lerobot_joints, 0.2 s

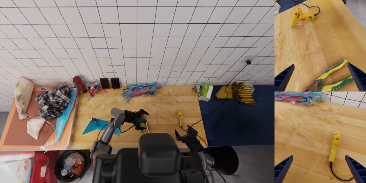R joints 48 -28 -13 -131 107 -30 40, 251 -319 144, 80 22 -57, 29 -96 4, 102. L joints -24 21 -17 -101 -111 -83 -10, 317 -31 154, -6 -77 -63, -94 26 -23, 102. Camera 47 58 1331, 42 -2 -91, -2 -100 1
{"right_j1.pos": 48.4, "right_j2.pos": -28.4, "right_j3.pos": -13.3, "right_j4.pos": -131.0, "right_j5.pos": 106.6, "right_j6.pos": -30.0, "right_j7.pos": 39.8, "right_grip.pos": 100, "left_j1.pos": -23.6, "left_j2.pos": 20.9, "left_j3.pos": -17.1, "left_j4.pos": -100.9, "left_j5.pos": -111.2, "left_j6.pos": -82.7, "left_j7.pos": -10.3, "left_grip.pos": 100}

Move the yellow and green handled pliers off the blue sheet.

{"right_j1.pos": 48.4, "right_j2.pos": -28.4, "right_j3.pos": -13.3, "right_j4.pos": -131.0, "right_j5.pos": 106.6, "right_j6.pos": -30.0, "right_j7.pos": 39.8, "right_grip.pos": 100, "left_j1.pos": -33.3, "left_j2.pos": 19.8, "left_j3.pos": -29.5, "left_j4.pos": -96.4, "left_j5.pos": -114.9, "left_j6.pos": -83.9, "left_j7.pos": -5.5, "left_grip.pos": 100}
